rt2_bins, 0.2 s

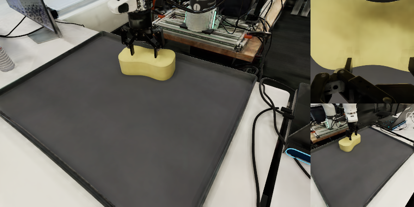R 435 -22 87, 1 0 -100, -33 95 0, 89. Camera 883 367 452, -54 -43 -73, -57 82 -6

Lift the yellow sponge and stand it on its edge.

0 135 128 122 128 128 122 0
